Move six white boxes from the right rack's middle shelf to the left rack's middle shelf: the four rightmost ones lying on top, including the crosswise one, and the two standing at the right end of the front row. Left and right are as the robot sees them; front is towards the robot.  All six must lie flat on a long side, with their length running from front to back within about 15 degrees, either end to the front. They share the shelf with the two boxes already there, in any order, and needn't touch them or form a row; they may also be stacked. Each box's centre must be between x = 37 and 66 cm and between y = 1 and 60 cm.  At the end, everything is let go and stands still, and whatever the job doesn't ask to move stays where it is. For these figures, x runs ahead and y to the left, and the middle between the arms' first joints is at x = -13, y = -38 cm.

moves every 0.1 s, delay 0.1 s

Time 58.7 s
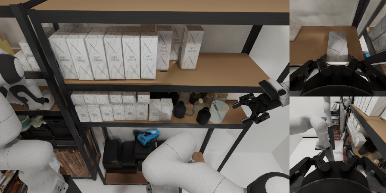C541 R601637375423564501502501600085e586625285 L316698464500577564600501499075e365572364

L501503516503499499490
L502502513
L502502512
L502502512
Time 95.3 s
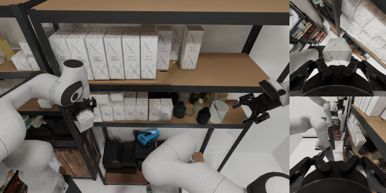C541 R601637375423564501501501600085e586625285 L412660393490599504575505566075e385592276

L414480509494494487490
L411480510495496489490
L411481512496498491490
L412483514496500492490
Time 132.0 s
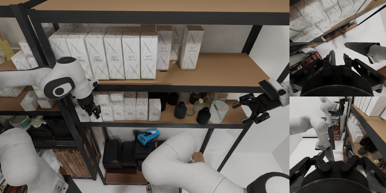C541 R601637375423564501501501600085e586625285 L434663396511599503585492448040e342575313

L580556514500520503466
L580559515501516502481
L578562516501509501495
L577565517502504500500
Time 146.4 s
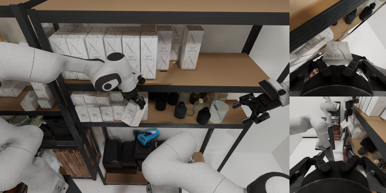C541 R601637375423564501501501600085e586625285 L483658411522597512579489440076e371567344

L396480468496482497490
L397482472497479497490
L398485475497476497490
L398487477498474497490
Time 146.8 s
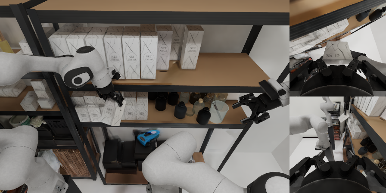C541 R601637375423564501501501600085e586625285 L454652407522597507589483458076e344572334

L399490479498470497490e433553419
L400492481498468497490e450556413
L401495484498464498490
L403497486497461498490
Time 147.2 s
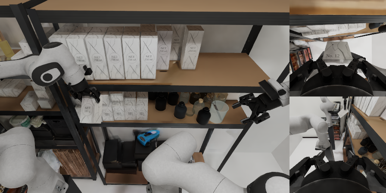C541 R601637375423564501501501600085e586625285 L424647406522597507597478489076e327583315

L405500488496458498490
L407502491496456499490
L407506495495453499490e530529434
L407508498495450500490e541517444
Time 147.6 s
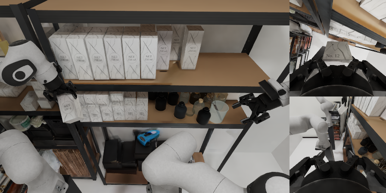C541 R601637375423564501501501600085e586625285 L395644406522597510591476533076e328593293

L406511501494447501490
L407512502493444501490
L407513505492443500490
L407513509491443500490e550473506
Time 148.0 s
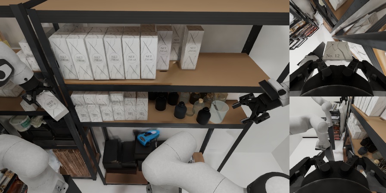C541 R601637375423564501501501600085e586625285 L367645408519597515559477578076e342594281

L407513515492443499490e547463522
L405514519492443500490
L406517522492444498490
L408519523493446496490
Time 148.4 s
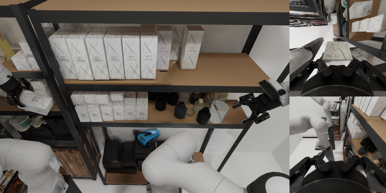C541 R601637375423564501501501600085e586625285 L335648412514597520495481598076e356585285

L410520525495447494490
L413521526496448492490e506461572
L415522528499450490490e501466576
L416524530501451490490
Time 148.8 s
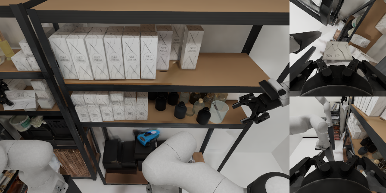C541 R601637375423564501501501600085e586625285 L311652419511596525449484584076e359575299

L417528533503454489490
L419531535505456488490
L424533540507457487490
L428535545508457486490
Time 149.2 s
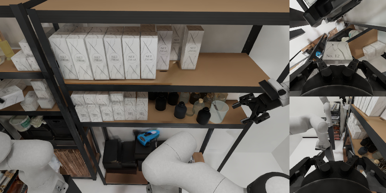C541 R601637375423564501501501600085e586625285 L284659427510592538413490548076e358569322

L454536556508461488490
L477538564508464490490
L517533561504477495490
L550526552501488498490
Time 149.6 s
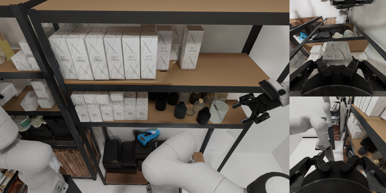C541 R601637375423564501501501600085e586625285 L269668442503585552400499507076e357569348

L563518544500494499490
L566512537503496498490
L553513529503495497490
L541516524503495496490
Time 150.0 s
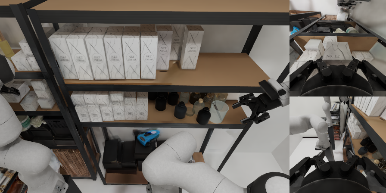C541 R601637375423564501501501600085e586625285 L283676459496586552400497498076e362571359

L528518519502495497490
L519521516500495498490
L513522513499497499490
L510520513
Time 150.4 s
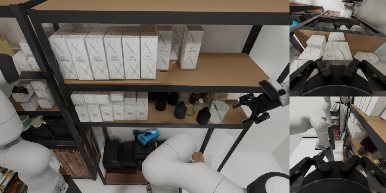C541 R601637375423564501501501600085e586625285 L289681464496585553400500492076e364572363

L508517512
L507514511
L506509508
L506504505
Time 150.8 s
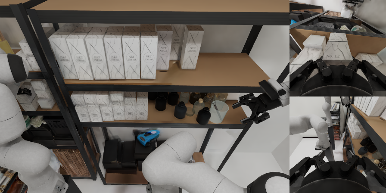C541 R601637375423564501501501600085e586625285 L289686466495585552400500491076e366574368

L506501503
L507500502
L507500502
L508500502
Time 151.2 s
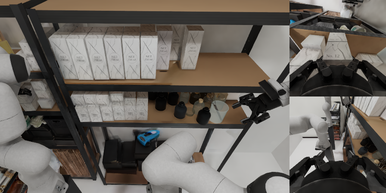C541 R601637375423564501501501600085e586625285 L289686466494585552400499491076e366575370

L508500502
L508500502
L507500501
L506500500
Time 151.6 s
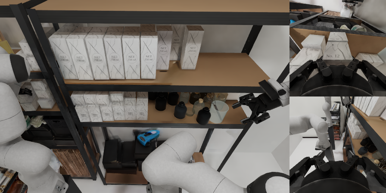C541 R601637375423564501501501600085e586625285 L289686467495585552400499491076e366575370

L505500499
L505500499
L504500498
L504500498
L503500497
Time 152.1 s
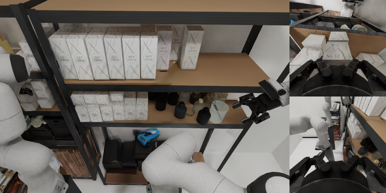C541 R601637375423564501501501600085e586625285 L290686468495585552400499492076e366575370

L502500497
L502500497
L501500497
L501500497
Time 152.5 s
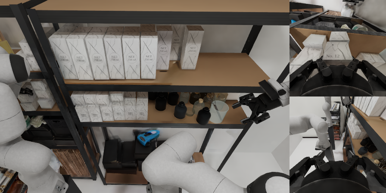C541 R601637375423564501501501600085e586625285 L291686468496585553400500492076e366575369

L500500497
L499500498
L498500498
L498501499
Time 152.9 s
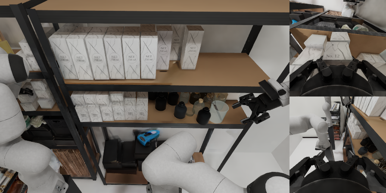C541 R601637375423564501501501600085e586625285 L291686467496585553400501492076e366574369

L498501499
L498501499
L498500499500499501514
L498500499500499501510
L498499498500499501510
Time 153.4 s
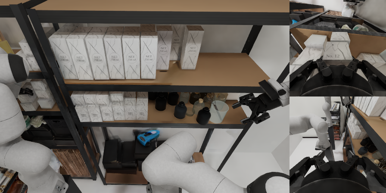C541 R601637375423564501501501600085e586625285 L291686467497585553400501492080e365574368

L498498498500499501505
L499490493
L499482488
L504469478500504502500
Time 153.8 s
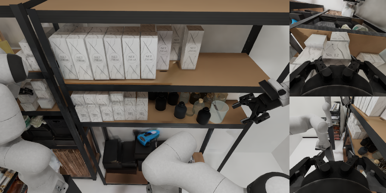C541 R601637375423564501501501600085e586625285 L291685467496585553400501492085e365573366

L510459471500509503500
L524451461504523507500
L537448453508536510500
L551447446510546513500
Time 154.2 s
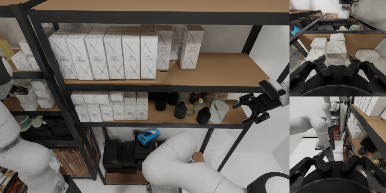C541 R601637375423564501501501600085e586625285 L292672458499585553401492510085e360569345

L560447440511552515500
L567447439507549518500
L569448440503544521500
L571452443498536523500
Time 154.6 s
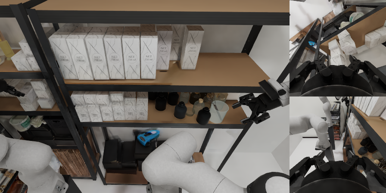C541 R601637375423564501501501600085e586625285 L307658443512582556417478551085e357571314

L571458445493530525500
L570464447489525525500e555534436
L568468448486520524500e551535448
L567473450485518522500
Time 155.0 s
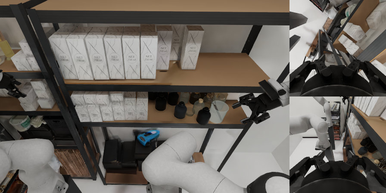C541 R601637375423564501501501600085e586625285 L333641425510588546449464579085e370582286

L567476452485516521500
L569481456487516519500
L572485460489516518500
L576491465492516517500e499532472
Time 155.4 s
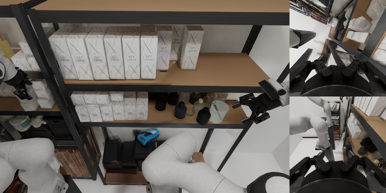C541 R601637375423564501501501600085e586625285 L353634412501594534471468590085e379591275

L580496469494516517500e493528476
L584505475497516517460
L587513479498516517460
L587523484500518519460
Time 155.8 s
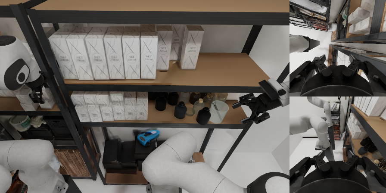C541 R601637375423564501501501600085e586625285 L381632402485594530498469595069e379600267

L586531487501519522463e494507495
L583540493503520525478e504500500
L579546500505520528487
L574553510505521532500
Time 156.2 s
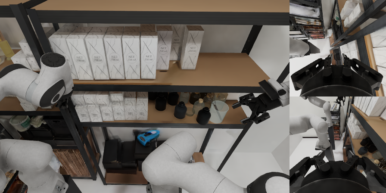C541 R601637375423564501501501600085e586625285 L403641398470588537523469592033e378604265

L574559515504522534500
L573562527504525536500e558479529
L571560539504528538500e574487532
L564550557508532537500
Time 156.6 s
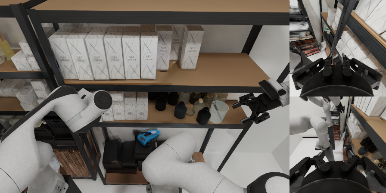C541 R601637375423564501501501600085e586625285 L425661403449564558559477577032e392605268

L559542570511536536500
L550532576513538530500
L542525576514538524500e574562517
L535516569515532518500e567577515
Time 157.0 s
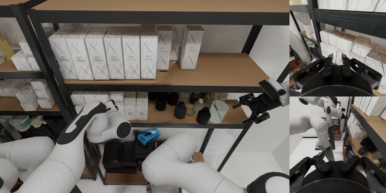C541 R601637375423564501501501600085e586625285 L437673422456541580585491551032e413611273

L528507563517527515500
L524500547515519512500
L526497533511514508500
L527496517507509504500
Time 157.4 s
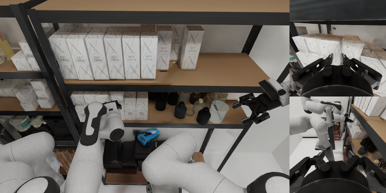C541 R601637375423564501501501600085e586625285 L440678442472523593596500528032e431631280

L530497506503506500500
L529498500501505498500
L527500499500504497500
L525500499500504497500
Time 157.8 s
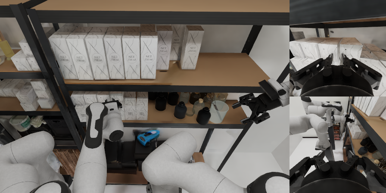C541 R601637375423564501501501600085e586625285 L442678444474520594596502526032e434637281

L524500499500504497500
L520500499500503498500
L513500499
L506499500
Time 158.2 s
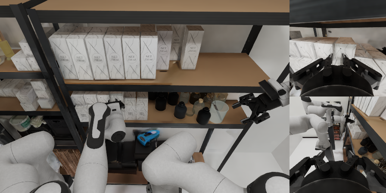C541 R601637375423564501501501600085e586625285 L448678443477520595597501523032e434637281

hold
L498500500
L497501500
L497502500
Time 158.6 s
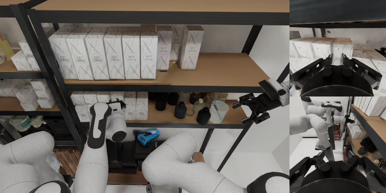C541 R601637375423564501501501600085e586625285 L448677444478520596597500523032e434637281

L497502500
L498502499
L499502499
L499502498
L499502498
L499502498
L499502498
L499502498
L499501499
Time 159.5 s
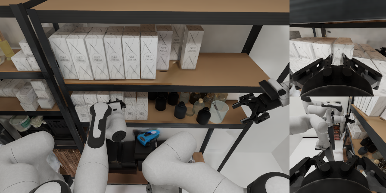C541 R601637375423564501501501600085e586625285 L448677444478520595597500523032e434637281

hold
hold
hold
hold
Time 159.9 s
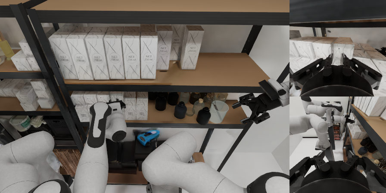C541 R601637375423564501501501600085e586625285 L448678444477521595597500523032e434636282

hold
L505500503501501500500
L510500507503501501500
L515500511503501501500
L519500514504501501500
L522499518504501501500
L522499520504501501500
L522499520504501501500
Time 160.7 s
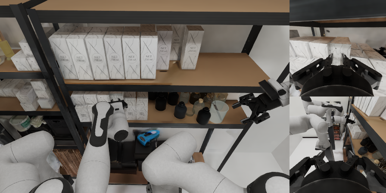C541 R601637375423564501501501600085e586625285 L451678445478521595597499523032e435636283

L521499520504500502500
L518499518504500502500
L516499516504500502500e510523510
L512499513504501502500e508523507
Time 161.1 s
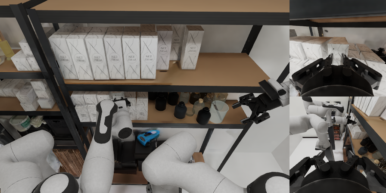C541 R601637375423564501501501600085e586625285 L456678448478521595597499523032e438637286

L508499510504501503500
L506499509504501503500
L505498508504501502500
L507499502503504502540
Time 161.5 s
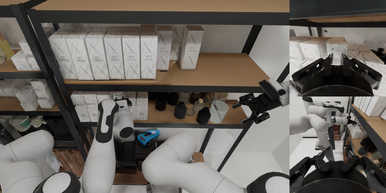C541 R601637375423564501501501600085e586625285 L457678449478521595597499523032e439638287

L508500496503508502540
L508500495503511501540
L504499495503513500540
L498497496503510500527
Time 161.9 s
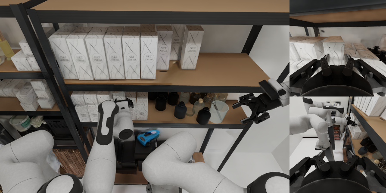C541 R601637375423564501501501600085e586625285 L461680449486520597599501514070e439641287

L495495497503506500515
L495494497503503499500
L497494496502502499500
L498495496502502499500
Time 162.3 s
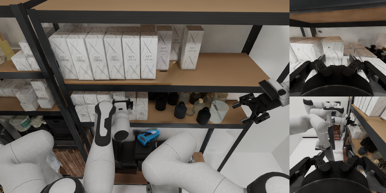C541 R601637375423564501501501600085e586625285 L460680449489519598599501511085e439644287

L498495496
L497495496
L497496496
L499497496
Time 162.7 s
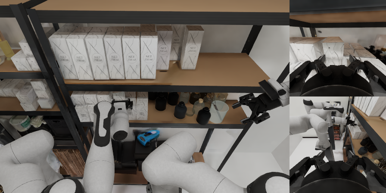C541 R601637375423564501501501600085e586625285 L459679449491518598600500509085e439644286

L500498497
hold
hold
hold
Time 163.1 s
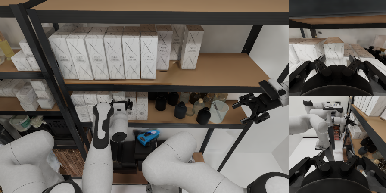C541 R601637375423564501501501600085e586625285 L459678447491517598600500509085e438646285

L500501502
L500501502
L500501502
L500501502
L500501502
L500501502
L500501502
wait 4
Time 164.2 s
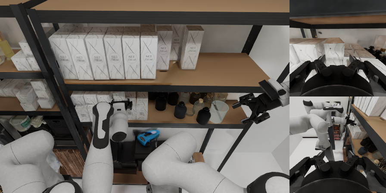C541 R601637375423564501501501600085e586625285 L459678448491517598600500509085e438646285

L502501500
L502501500
L498500500499492499460
L494500500499485499460
L492499500499481499460
